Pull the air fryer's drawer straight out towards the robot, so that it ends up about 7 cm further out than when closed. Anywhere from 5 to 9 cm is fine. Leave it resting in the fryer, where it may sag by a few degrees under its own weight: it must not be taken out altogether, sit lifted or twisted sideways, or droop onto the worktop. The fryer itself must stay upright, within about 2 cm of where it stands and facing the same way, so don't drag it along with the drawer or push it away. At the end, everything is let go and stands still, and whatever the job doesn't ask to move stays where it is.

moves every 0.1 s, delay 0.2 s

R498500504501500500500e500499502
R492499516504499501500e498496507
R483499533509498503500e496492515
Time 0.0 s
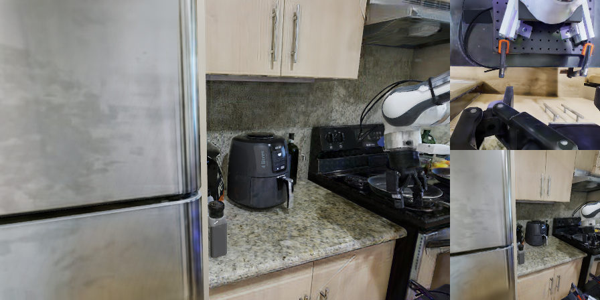C512 R636579406503594467408489461087e657481314

R470497553513496504500e492487525
R458494571517494506500e488482536
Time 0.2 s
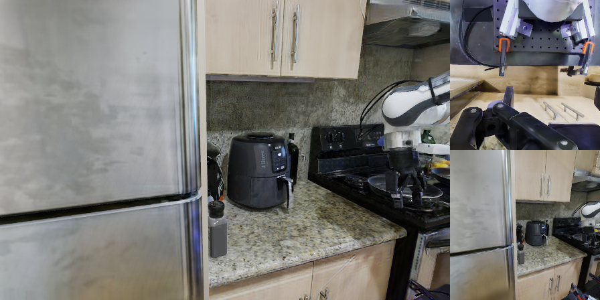C512 R634579410501596472409490460087e658481315

R447491585520493507500e483478547
R437489594522492508500e479477555
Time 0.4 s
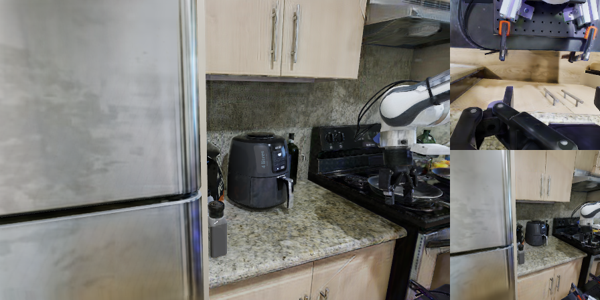C512 R628578420499598483410491457087e657479318

R430487598523491509500e476478560
R424486597523491509500e473480563
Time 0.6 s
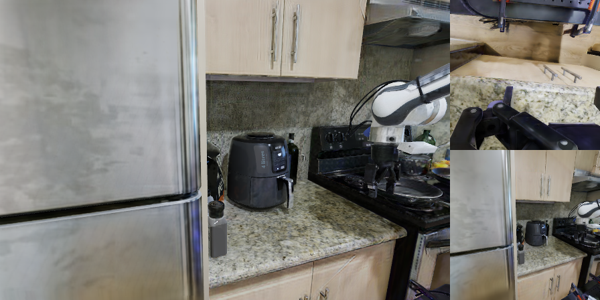C512 R619576433494600496412493453087e655476324

R422485593522491509500e472483563
R423484586521492509500e471487560
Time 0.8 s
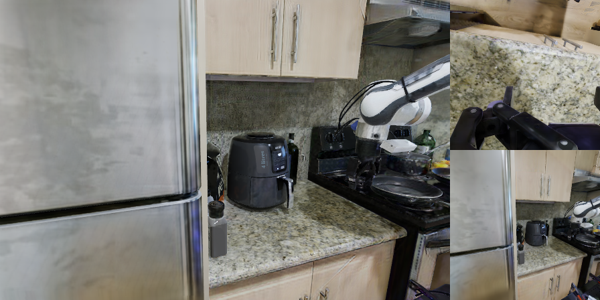C512 R608573446489599508414495448087e652474331

R427485576519493509500e472491555
R435486565517494508500e475494548
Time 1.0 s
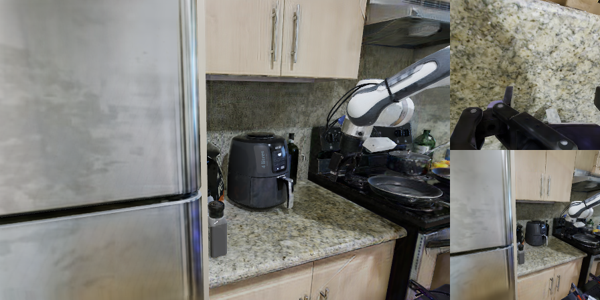C512 R599571455486598517416497446087e649472337

R447488552514495507500e479496539
R462491537510496505500e484498529
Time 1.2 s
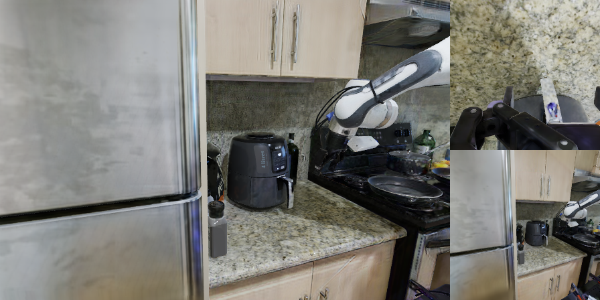C512 R589569464481595526418499443087e646471343

R477494524506497503500e490499519
R488496515503498502500
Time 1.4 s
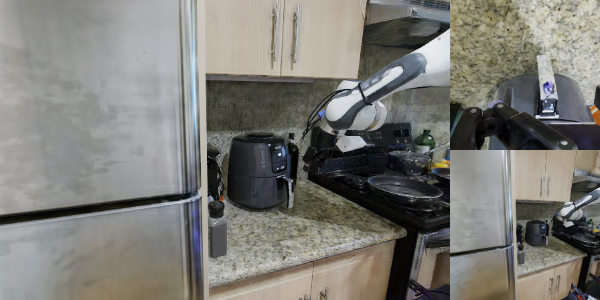C512 R583568470478593531419500441087e643471347

R493496510
R494496508
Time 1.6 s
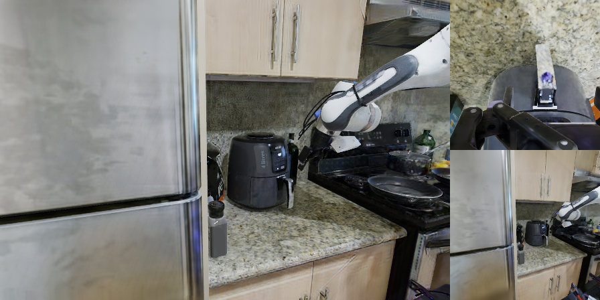C512 R581568471477592532419500441087e643471349

R495496507
R495497507
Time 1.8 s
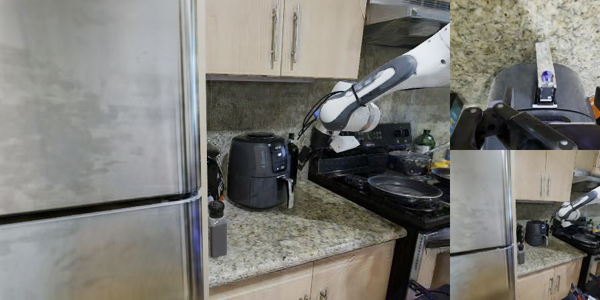C512 R581568471477592532419500441087e642471349

R496498506
R497500505
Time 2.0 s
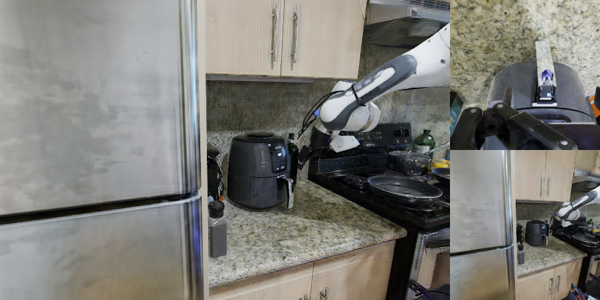C512 R580567472476592532420500440087e642471349

R498500503
hold
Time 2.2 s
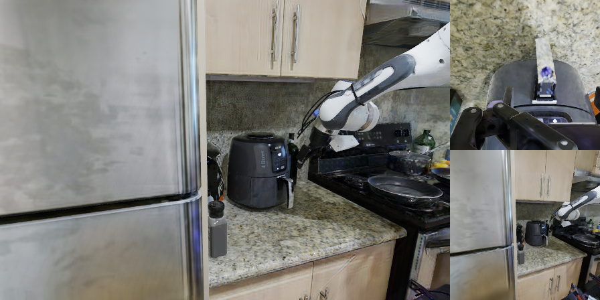C512 R580567473476591533420500440087e642471350

hold
hold
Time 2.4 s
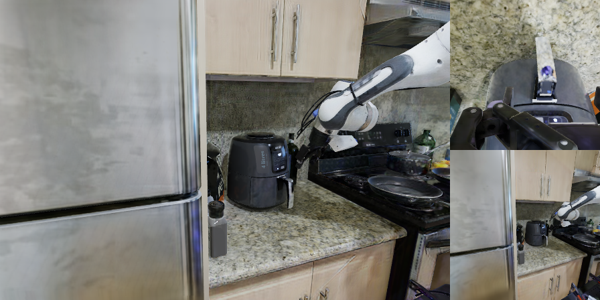C512 R579567473475591533420500440087e642471351

hold
hold
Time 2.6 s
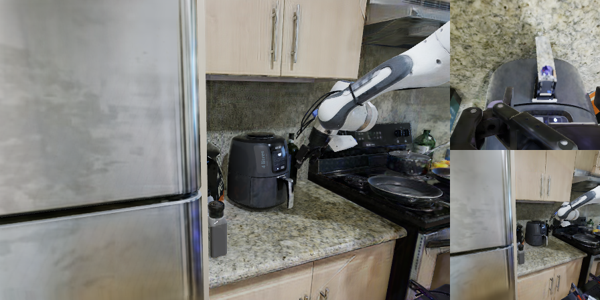C512 R579567473475591533420500440087e642471351

R495513504
R490526510
R486536513
R484544517
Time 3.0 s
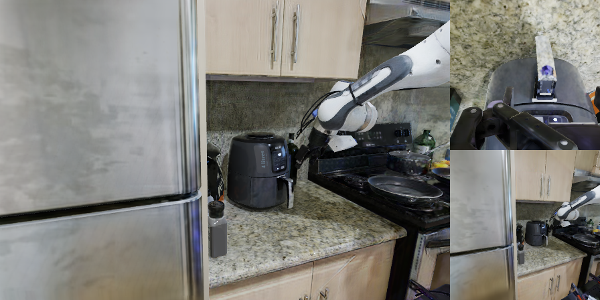C512 R578568474475591533420500440087e641471353

R483545519
R483541520
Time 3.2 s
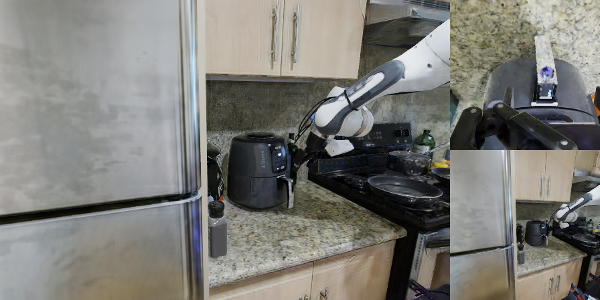C512 R576576476475591533420500440087e638471358

R486529516
R488524514
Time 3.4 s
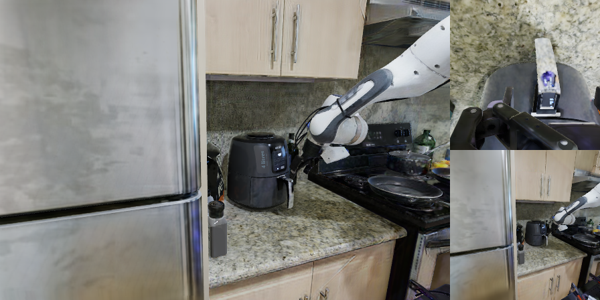C512 R574581478475591533420500440087e635472363

R489519513
R490516511
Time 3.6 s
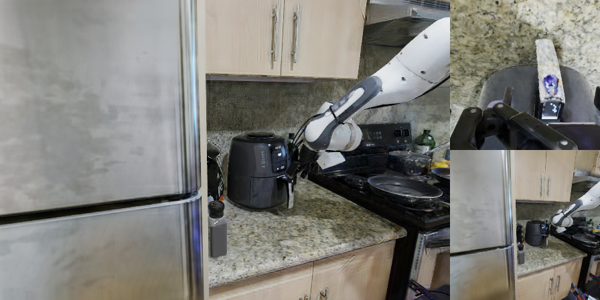C512 R573585480476591532420500440087e633473367

R491515510
R491513508
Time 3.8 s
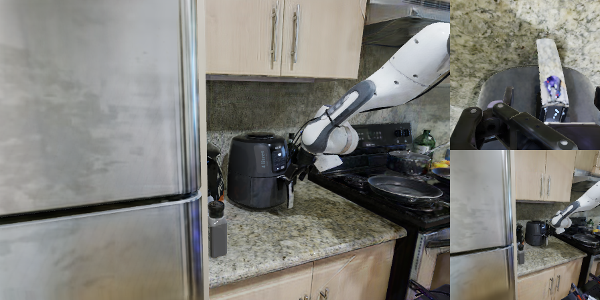C512 R572588482476591532420500440087e631474370

R492511507
R492509506
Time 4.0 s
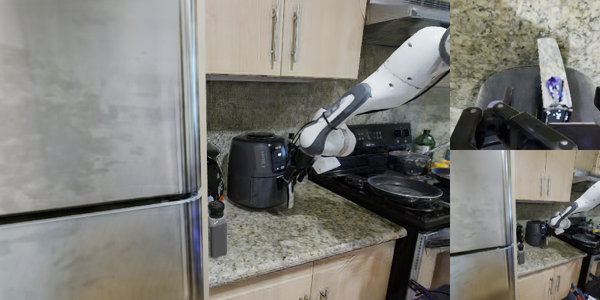C512 R571590483476591532420500440087e630474372

R493508505
R493508505
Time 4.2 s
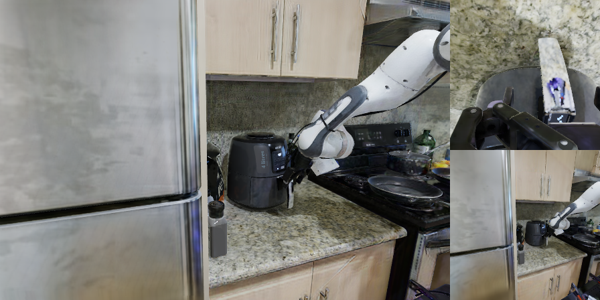C512 R570592484476591532420500440087e629475374

R494507504
R495505503
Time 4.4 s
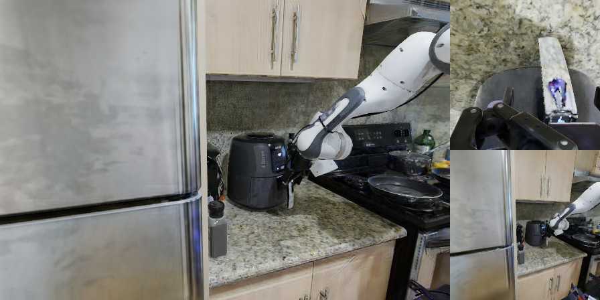C512 R570593484476591532420500440087e628476375

R495503502
R496501501
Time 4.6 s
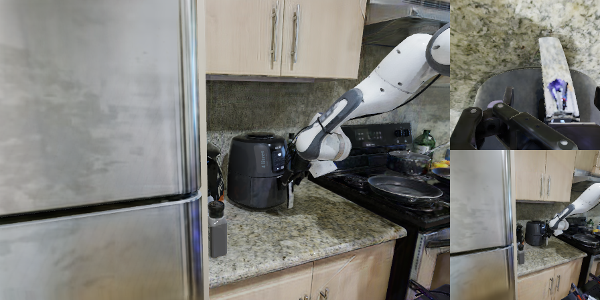C512 R569594485476591532420500440087e628476376

R496499500
R497499500
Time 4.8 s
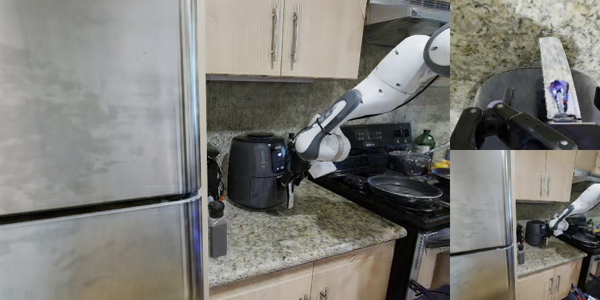C512 R569594485476591532420500440087e627476376

R497499500
R498500500
R499500500
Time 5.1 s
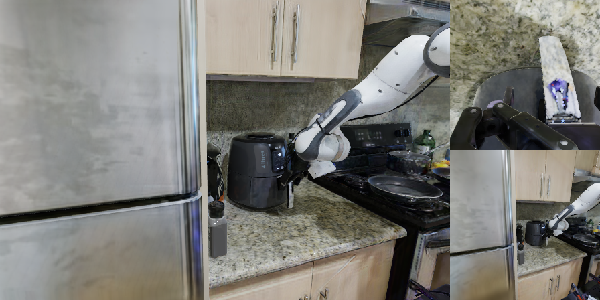C512 R568594485476591532420500440087e627476376

hold
hold
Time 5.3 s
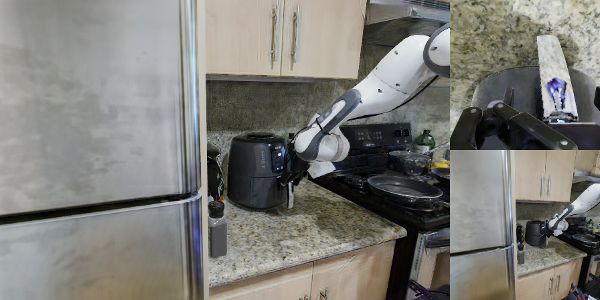C512 R568594485475591532420500440087e627476376

hold
hold
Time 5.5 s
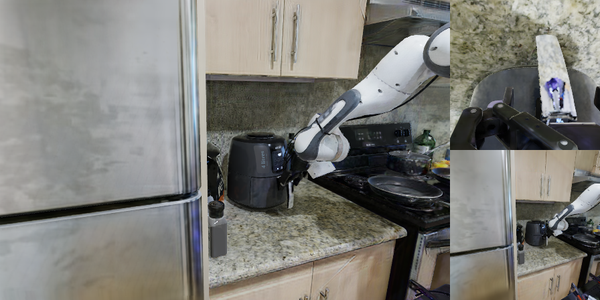C512 R568594485475591533420500440087e627476376

hold
hold
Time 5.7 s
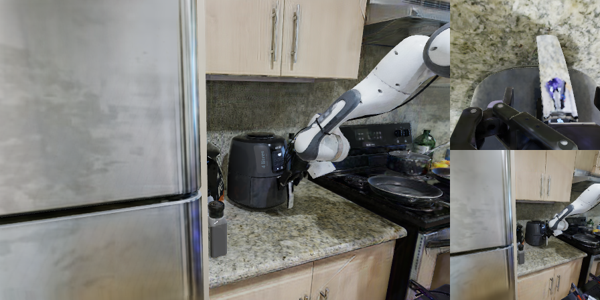C512 R568594485475591533420500440087e627476376

hold
hold
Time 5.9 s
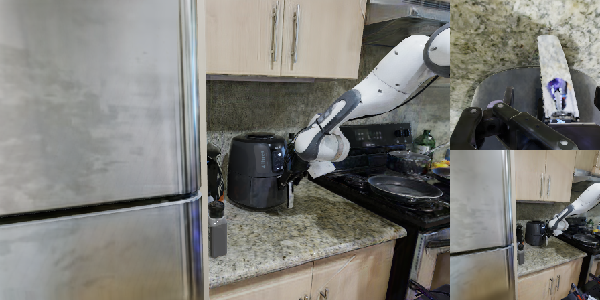C512 R568594485475591533420500440087e627476376

R500500500500501500460
R500500500500501500460
R500500500500501500460
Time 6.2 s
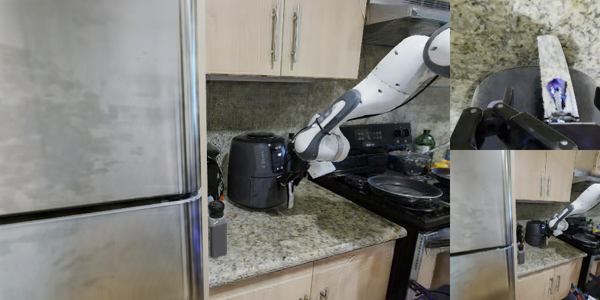C512 R568594485475591533420500440085e627476376

R500500500500501500460
R500500500500501500460
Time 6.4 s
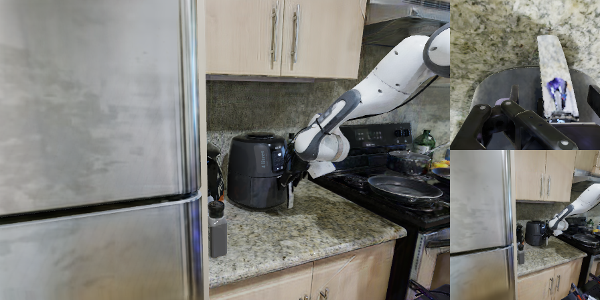C512 R568594485475591533420500440063e627476376

R500500500500501500460
R500500500500501500460
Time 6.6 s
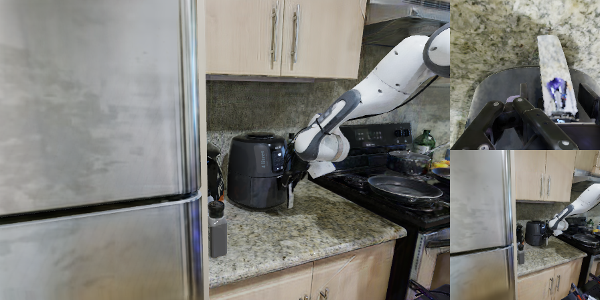C512 R568594485475591533420500440049e627476376

R500500499500500500460
R500500499500500499468
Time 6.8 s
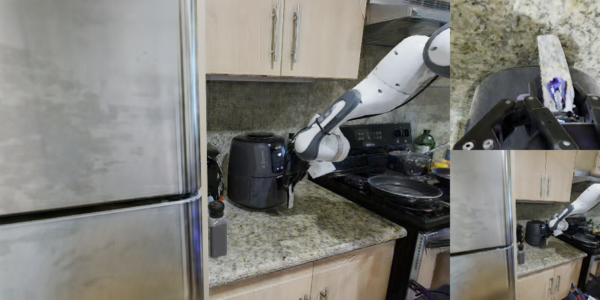C512 R568594485475591533420500441032e627476376

R500500499500500499468
R500500499500500499468
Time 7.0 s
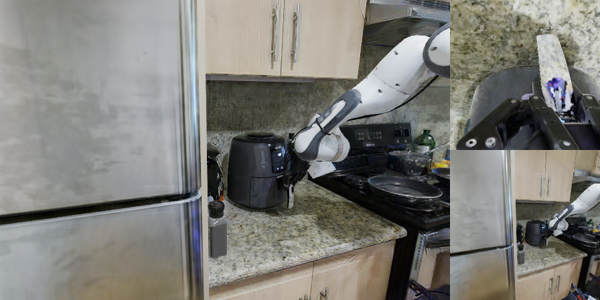C512 R568594485475591533419500441032e627476376

hold
hold
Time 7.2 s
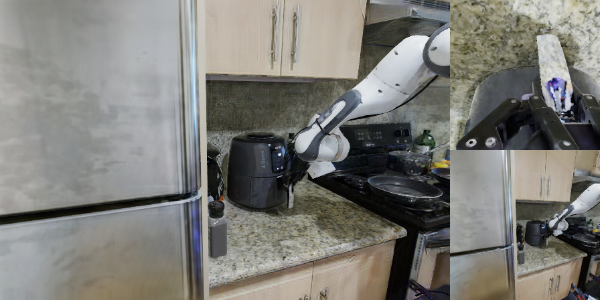C512 R568594485476591533419500441032e627476376

hold
hold
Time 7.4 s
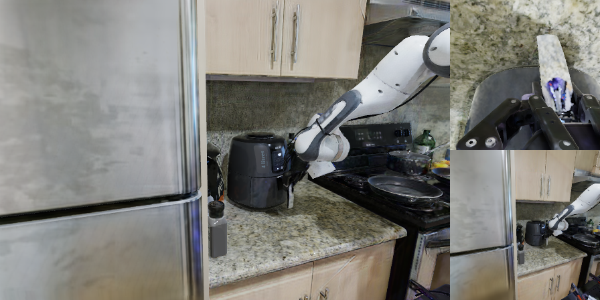C512 R568594485476591533419500441032e627476376

R508500489
R515500480
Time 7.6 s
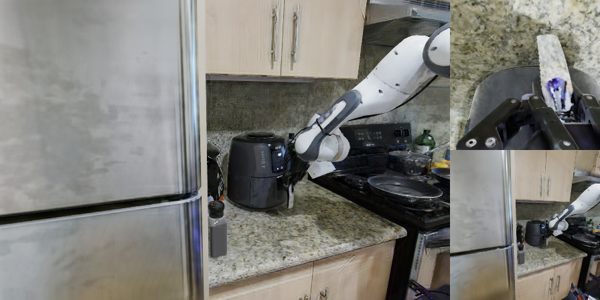C512 R568594485476591533419500441032e627476376

R520500473
R520500473
